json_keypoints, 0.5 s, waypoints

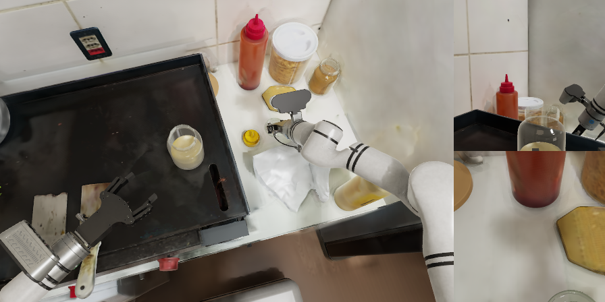R 580 -219 51, 53 -1 -85, -2 -100 0, 37. L 417 175 296, 53 -83 -16, -84 -54 0, 62. Camera 233 45 893, 34 -10 -94, -27 -96 0
{"right": {"points": [516.7, -217.3, 152.8, 580.8, -190.3, 51.1, 579.5, -246.8, 50.9]}, "left": {"points": [353.2, 274.4, 315.2, 382.9, 152.6, 296.3, 451.8, 197.0, 296.0]}}

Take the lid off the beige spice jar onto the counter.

{"right": {"points": [516.3, -215.9, 135.4, 580.6, -180.0, 33.7, 579.1, -254.0, 33.5]}, "left": {"points": [349.5, 278.8, 318.2, 379.2, 156.9, 299.8, 448.0, 201.1, 299.7]}}
